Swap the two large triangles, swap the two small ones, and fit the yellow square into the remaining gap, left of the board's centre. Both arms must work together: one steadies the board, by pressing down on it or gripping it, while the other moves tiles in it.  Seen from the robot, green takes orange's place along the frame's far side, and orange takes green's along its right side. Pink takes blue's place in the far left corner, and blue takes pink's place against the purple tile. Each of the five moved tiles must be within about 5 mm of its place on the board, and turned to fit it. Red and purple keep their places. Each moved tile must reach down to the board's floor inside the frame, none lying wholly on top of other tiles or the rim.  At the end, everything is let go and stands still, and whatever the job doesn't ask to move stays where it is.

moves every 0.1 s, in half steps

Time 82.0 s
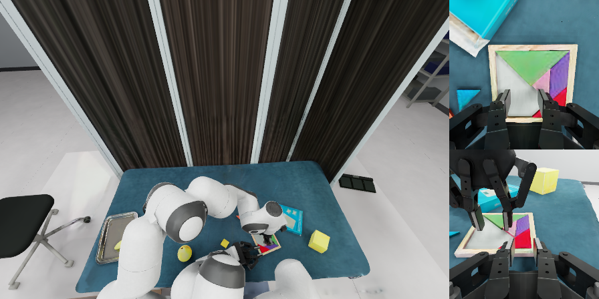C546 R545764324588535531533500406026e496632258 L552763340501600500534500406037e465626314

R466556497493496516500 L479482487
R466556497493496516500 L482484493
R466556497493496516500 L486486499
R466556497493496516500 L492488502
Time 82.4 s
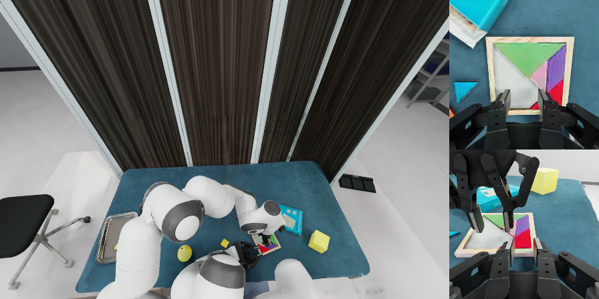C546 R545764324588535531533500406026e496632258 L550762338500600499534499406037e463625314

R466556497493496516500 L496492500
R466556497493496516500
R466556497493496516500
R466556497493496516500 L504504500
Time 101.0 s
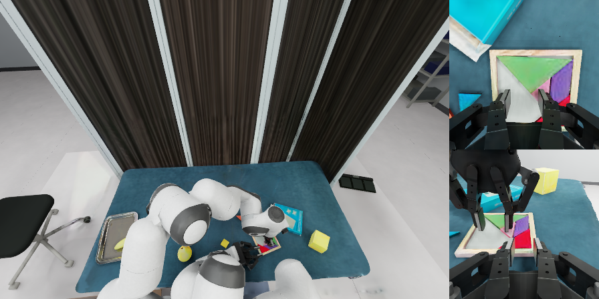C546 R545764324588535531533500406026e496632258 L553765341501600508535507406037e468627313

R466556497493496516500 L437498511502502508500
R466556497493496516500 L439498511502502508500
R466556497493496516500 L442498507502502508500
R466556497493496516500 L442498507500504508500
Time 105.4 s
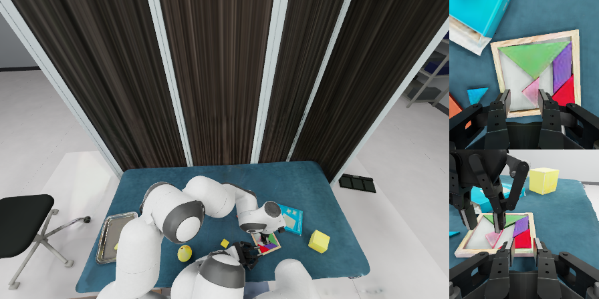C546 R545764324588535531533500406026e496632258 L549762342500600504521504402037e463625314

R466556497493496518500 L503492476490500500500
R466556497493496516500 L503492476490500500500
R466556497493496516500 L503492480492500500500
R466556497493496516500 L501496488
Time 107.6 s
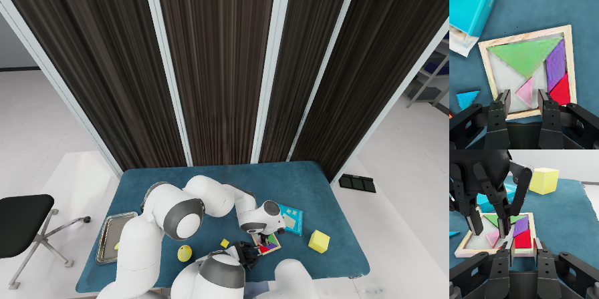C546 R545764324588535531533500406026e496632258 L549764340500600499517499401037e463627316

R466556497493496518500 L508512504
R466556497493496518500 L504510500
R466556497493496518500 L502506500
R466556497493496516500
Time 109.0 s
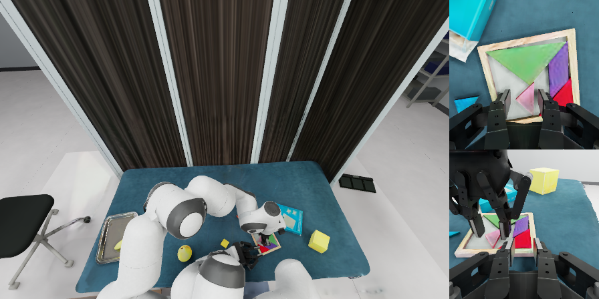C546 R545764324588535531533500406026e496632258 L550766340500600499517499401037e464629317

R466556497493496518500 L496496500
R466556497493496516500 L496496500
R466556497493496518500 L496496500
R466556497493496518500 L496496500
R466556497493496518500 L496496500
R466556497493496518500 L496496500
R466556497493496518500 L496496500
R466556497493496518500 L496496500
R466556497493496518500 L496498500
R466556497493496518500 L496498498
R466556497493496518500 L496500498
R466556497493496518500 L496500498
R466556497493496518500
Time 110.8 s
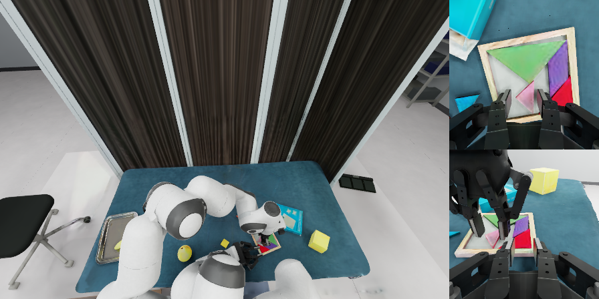C546 R545764324588535531533500406026e496632258 L550766340500600500517500401029e464628316

R466556497493496518500 L502500500500500500472
R466556497493496518500 L502500500500500500485
R466556497493496518500 L502502500500500500485
R466556497493496518500 L502502500500500500485
R466556497493496518500 L502486500
R466556497493496518500 L502470500
R466556497493496516500 L502462500
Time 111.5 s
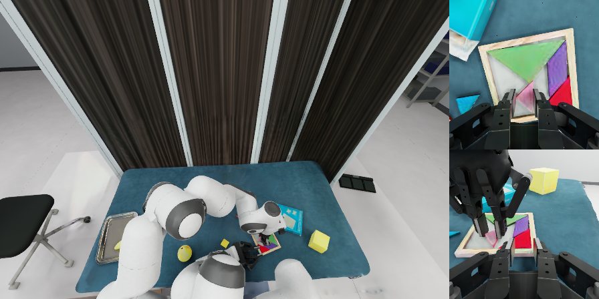C546 R545764324588535531533500406026e496632258 L550765340500600500517500401023e464628316

R466556497493496518500 L500458502
R466556497493496518500 L496462502498512500490
R466556497493496518500 L492470498494526500490
R466556497493496518500 L488480493488548497490
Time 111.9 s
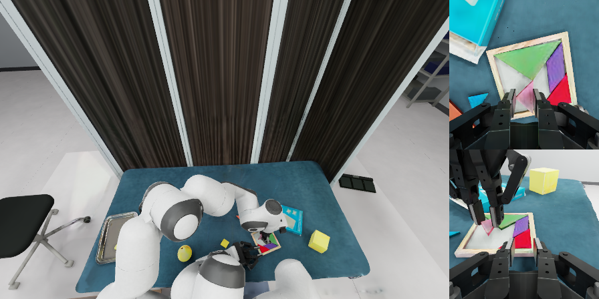C546 R545764324588535531533500406026e496632258 L551760341501600502509502400023e461625315

R466556497493496518500 L486486491482566495490
R466556497493496518500 L486492491480574493490
R466556497493496518500 L488498489478578491490
R466556497493496518500 L497506488477580487490
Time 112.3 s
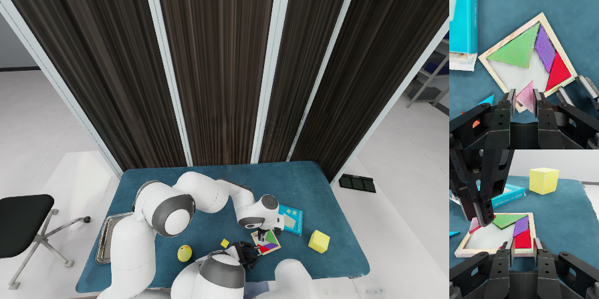C546 R545764324588535531533500406026e496632258 L547757342501600498473498404023e456625317

R466556497493496518500 L503512484475582485490
R466556497493496518500 L507516482475582483490
R466556497493496518500 L507518482475580481490
R466556497493496518500 L509520486477580479490
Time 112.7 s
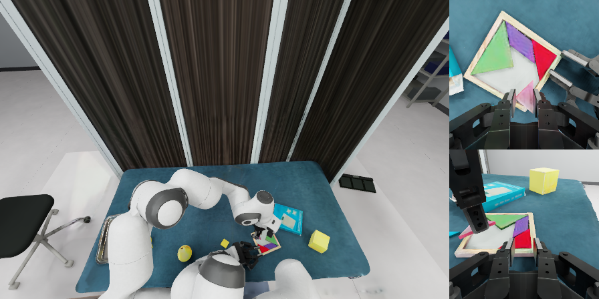C546 R545764324588535531533500406026e496632258 L545758341503599489436494423023e450628322

R466556497493496518500 L510520490477582477490
R466556497493496518500 L512518495481574477490
R466556497493496518500 L516518499483568477490
R466556497493496518500 L518516501485552479490
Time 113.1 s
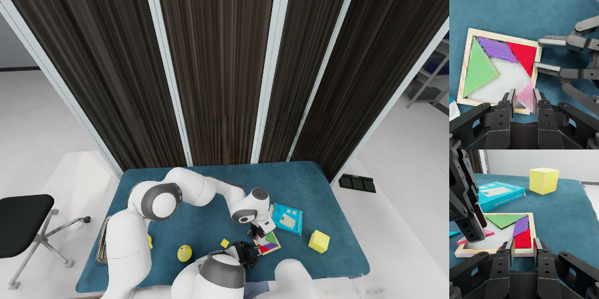C546 R545764324588535531533500406026e496632258 L543759340506598482413496452023e444633327

R466556497493496518500 L520516501487540483490
R466556497493496518500 L522512501489526487490
R466556497493496518500 L522508501490516492490
R466556497493496518500 L522506501490508494490
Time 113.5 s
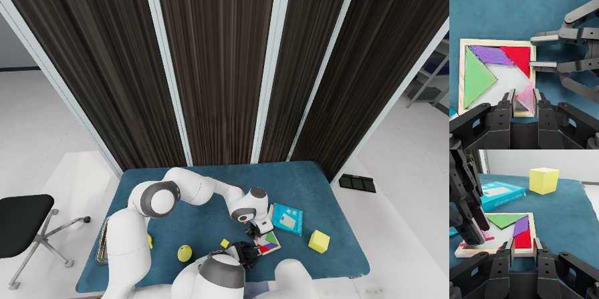C546 R545764324588535531533500406026e496632258 L543761340507597479407498463023e442636329

R466556497493496518500 L520504503492506494490
R466556497493496518500 L518504503492504494490
R466556497493496518500 L516506503492504494490
R466556497493496518500 L514506503492504494490
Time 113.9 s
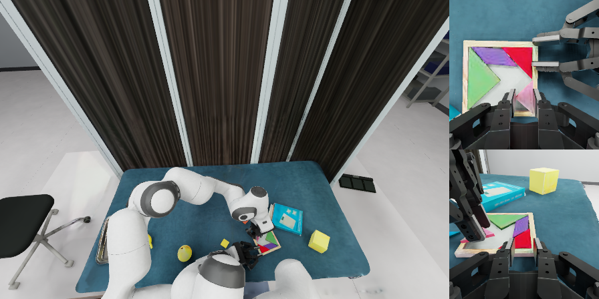C546 R545764324588535531533500406026e496632258 L545760340507597478407499464023e442638330

R466556497493496518500 L512508499492502496490
R466556497493496518500 L508508496494500498490
R466556497493496518500 L504506494
R466556497493496518500 L502502494
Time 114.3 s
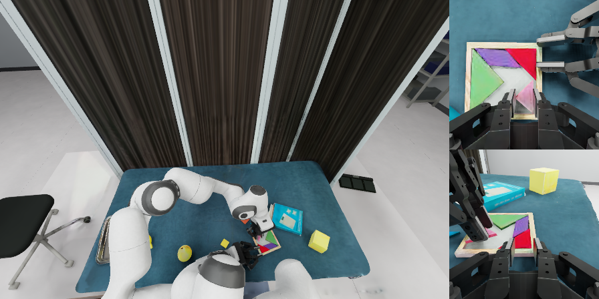C546 R545764324588535531533500406026e496632258 L546762340509596474407500465023e441641332

R466556497493496518500 L498498498
R466556497493496518500 L496494500
R466556497493496518500 L496494502
R466556497493496518500 L494496502
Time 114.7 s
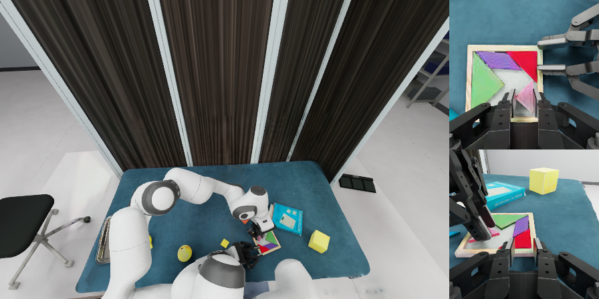C546 R545764324588535531533500406026e496632258 L547761340510596474406500465023e441642333

R466556497493496518500 L494496504
R466556497493496518500 L494498504
R466556497493496518500 L494498504
R466556497493496518500 L494498504
R466556497493496518500 L494498504
R466556497493496518500 L494498504
R466556497493496518500 L494500502
R466556497493496518500 L496502498
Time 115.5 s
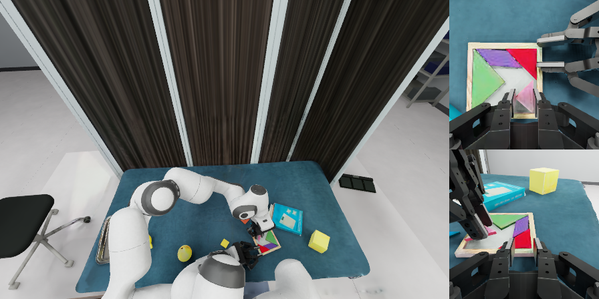C546 R545764324588535531533500406026e496632258 L546761341509596475406500465023e441641332

R466556497493496518500 L496502496
R466556497493496518500 L498504494
R466556497493496518500 L498504494
R466556497493496518500 L500502496
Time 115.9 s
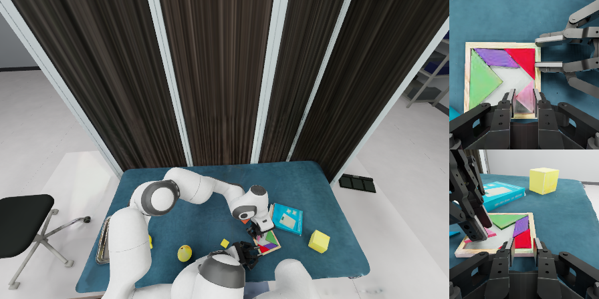C546 R545764324588535531533500406026e496632258 L545761340508596475406499465023e441641332

R466556497493496518500
R466556497493496518500
R466556497493496518500 L504500500
R466556497493496518500 L504500500
R466556497493496518500 L502504500496500498490
R466556497493496518500 L500510500490498500490
R466556497493496518500 L500516500490498500490
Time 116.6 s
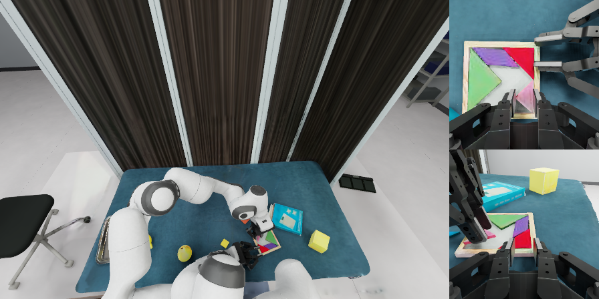C546 R545764324588535531533500406026e496632258 L545762341508596475407499464023e441641332

R466556497493496518500 L502520498492498500490
R466556497493496518500 L506516496492500498490
R466556497493496518500 L510512494492500498490
R466556497493496518500 L514508493492500496490
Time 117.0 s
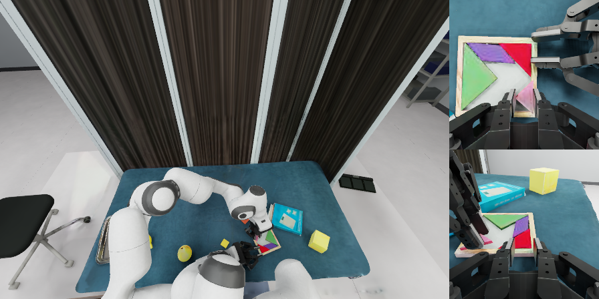C546 R545764324588535531533500406026e496632258 L543763341507597475407497464023e441641332

R466556497493496518500 L514508493492500496490
R466556497493496518500 L514508493492500496490
R466556497493496518500 L514508493492500496490
R466556497493496518500 L514508493492500496490
R466556497493496518500 L514508495492500496490
R466556497493496518500 L512508495492500498490
R466556497493496518500 L510508496494502498490
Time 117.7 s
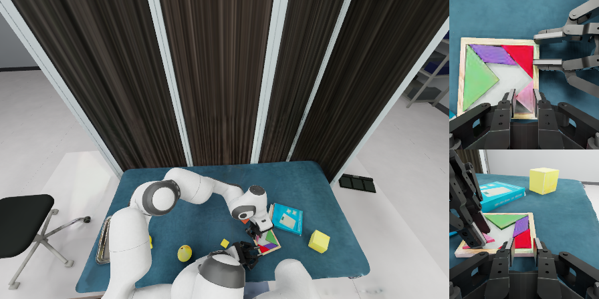C546 R545764324588535531533500406026e496632258 L544763341508596473407498463023e441641332

R466556497493496518500 L508508496494502498490
R466556497493496518500 L506508496
R466556497493496518500
R466556497493496518500 L500498504
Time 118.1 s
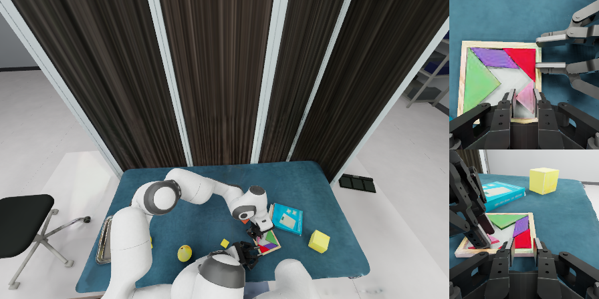C546 R545764324588535531533500406026e496632258 L546764340509595471407498463023e441643333

R466556497493496518500 L498498504
R466556497493496518500 L498498502
R466556497493496518500 L498498502
R466556497493496518500 L498496502
R466556497493496518500 L498492502
R466556497493496518500 L498492502
R466556497493496518500 L498492502
R466556497493496518500 L494492502
R466556497493496518500 L492492500
R466556497493496518500 L488492499
R466556497493496518500 L486494497
R466556497493496518500 L486494501
R466556497493496518500 L484496503
R466556497493496518500 L484494505
R466556497493496518500 L484494509
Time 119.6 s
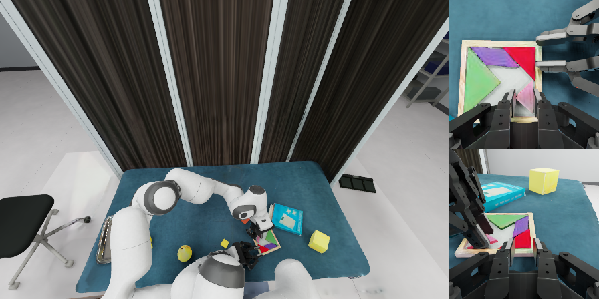C546 R545764324588535531533500406026e496632258 L545764340509595471407498464023e441644334

R466556497493496518500 L484494507
R466556497493496518500 L484494507
R466556497493496518500 L486494503
R466556497493496518500 L488494501
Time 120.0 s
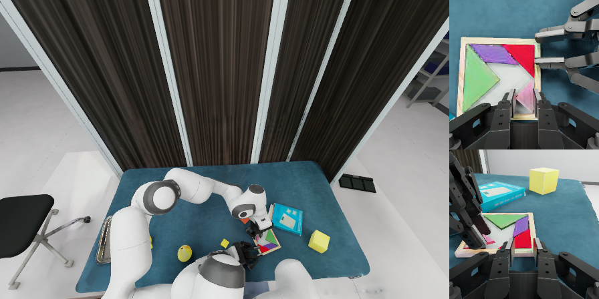C546 R545764324588535531533500406026e496632258 L545764341509595471407498464023e440644334

R466556497493496518500 L490494502
R466556497493496518500 L490494502
R466556497493496518500 L490494502
R466556497493496518500 L490494502
R466556497493496518500 L490494502
R466556497493496518500 L492496502
R466556497493496518500 L492498502
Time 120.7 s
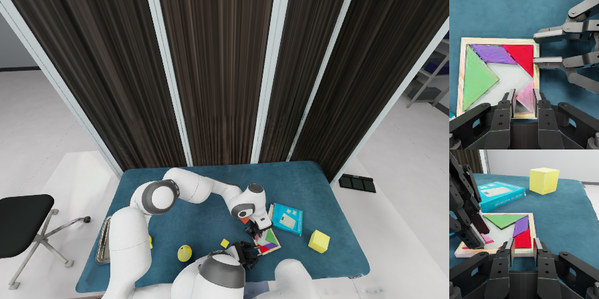C546 R545764324588535531533500406026e496632258 L544763341509595470407498464023e440644334

R466556497495498518500 L494500500
R466556497495498518500 L494502500
R466556497495498518500 L494502500
R466556497493498518500 L496502500502500502533
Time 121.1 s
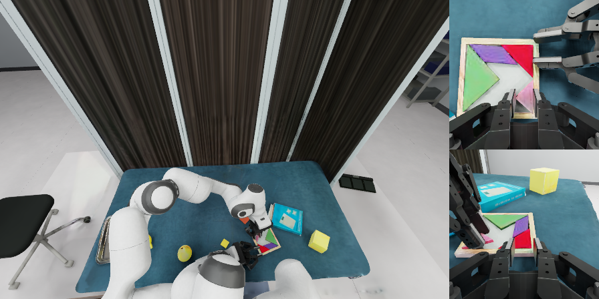C546 R545764324588535531533500406026e496632258 L544763341509595470407498464023e439643334

R466556497493498518500 L500502500502500502533
R466556497493498518500 L500502500502500502533
R466556497493498518500 L504500500502500500522
R466556497493498518500 L508482498502500500511
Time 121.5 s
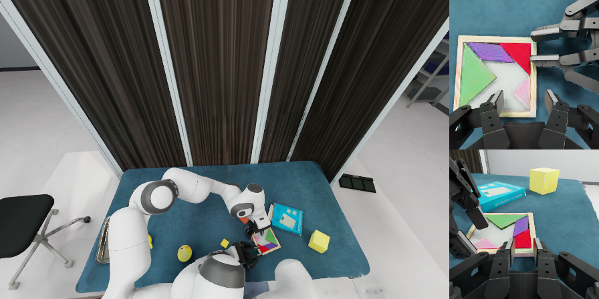C546 R545764324588535531533500406026e496632258 L543763342509595470407497463055e439643334

R466556497493498518500 L510464498
R466556497493498518500 L526462499510512496500
R466556497493498518500 L540464500518520493500
R466556497493498518500 L562480503532536491500
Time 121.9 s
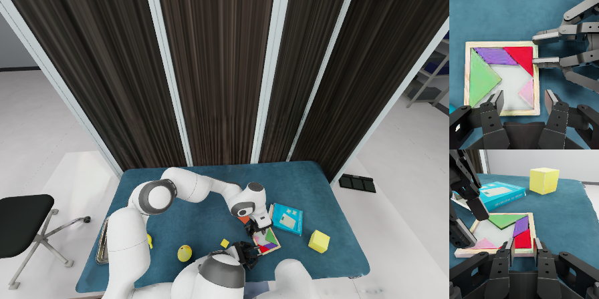C546 R545764324588535531533500406026e496632258 L545760342510596472405500468055e439642333

R466556497493498518500 L582494506547548488500
R466556497493498518500 L592508504550550490500
R466556497493498516500 L594518504548550492500
R466556497493498518500 L578522509540540496500
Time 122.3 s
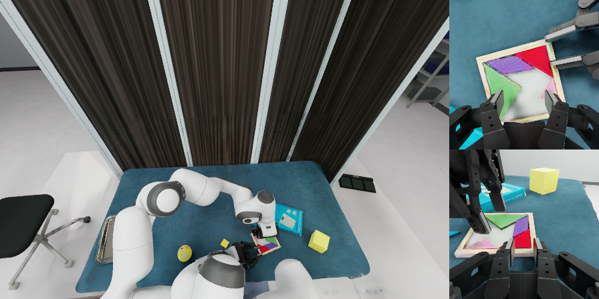C546 R545764324588535531533500406026e496632258 L554762340510599489401509492055e446641332

R466556497493498516500 L565520519532530495500
R466556497493498518500 L549510522522518497500
R466556497493498518500 L535502524516510497500
R466556497493498518500 L527498521512506497500
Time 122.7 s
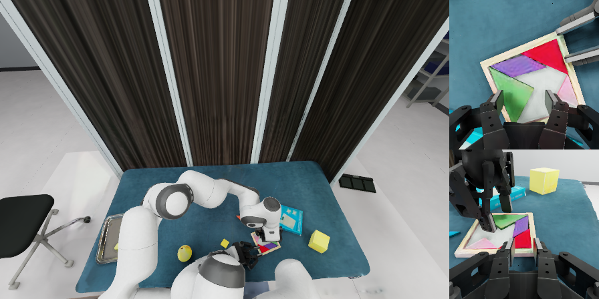C546 R545764324588535531533500406026e496632258 L558764341509599495400510502055e452642331

R466556497493498518500 L525496517510504496500
R466556497493498518500 L525496513510504496500
R466556497493498518500 L528494511510504496500
R466556497493498518500 L524496507508502496500
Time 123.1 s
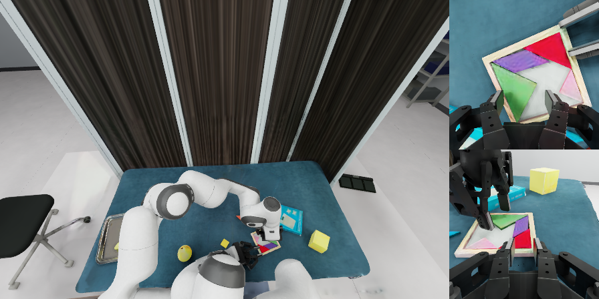C546 R545764324588535531533500406026e496632258 L560764343511599497401511504055e453642331

R466556497493498518500 L518496505506500498500
R466556497493498518500 L508498502
R466556497493498518500
R466556497493498518500
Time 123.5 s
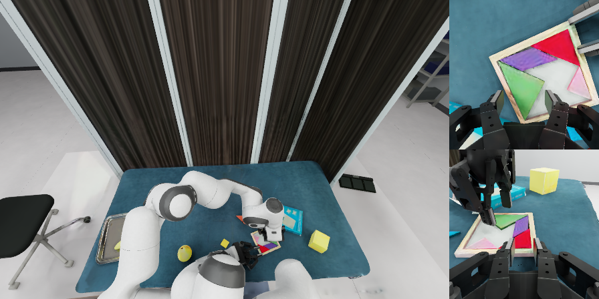C546 R545764324588535531533500406026e496632258 L562763343511599500401511505055e455641330

R466556497493498518500 L496500500
R466556497493498518500 L496502498
R466556497493498516500 L498502496
R466556497493498518500 L498500496
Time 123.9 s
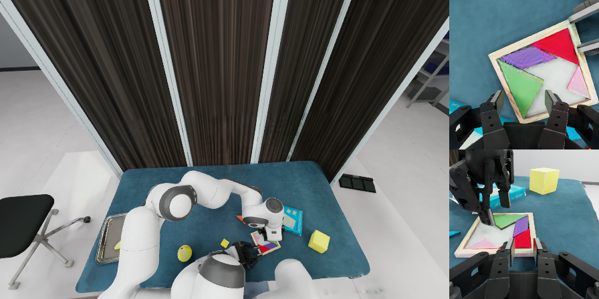C546 R545764324588535531533500406026e496632258 L562763344511599500401511503055e455641330

R466556497493498518500 L498500496
R466556497493498518500 L498500496
R466556497493498518500 L498500496
R466556497493498518500 L498500496
R466556497493498518500 L498500496
R466556497493498518500 L498500496
R466556497493498518500
R466556497493498518500
R466556497493498518500
R466556497493498518500
R466556497493498518500
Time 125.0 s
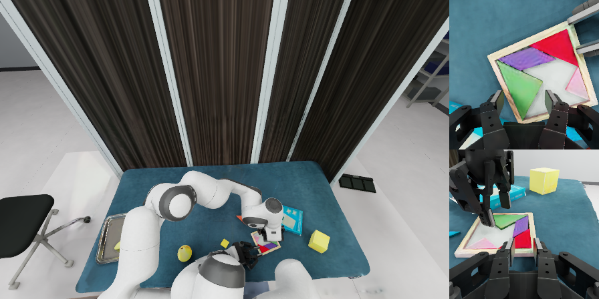C546 R545764324588535531533500406026e496632258 L561764343511599500401511503055e455641330

R466556497493498518500
R466556497493498518500
R466556497493498518500
R466556497493498518500
R466556497493498518500
R466556497493498518500
R466556497493498518500 L500506502
R466556497493498518500 L500510502
R466556497493498516500 L502514502
R466556497493498516500 L502516502
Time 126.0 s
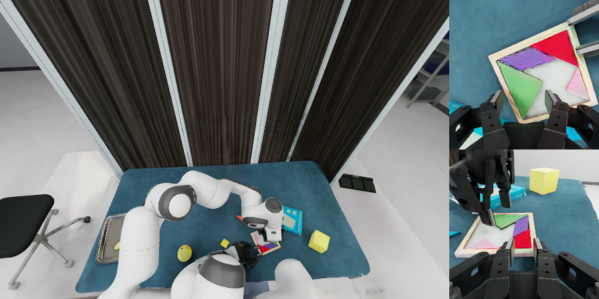C546 R545764324588535531533500406026e496632258 L561763343512599500401512504055e455641330

R466556497493498518500 L502520502
R466556497493496518500 L502524502
R466556497493496518500 L502522500
R466556497493496518500 L504520500
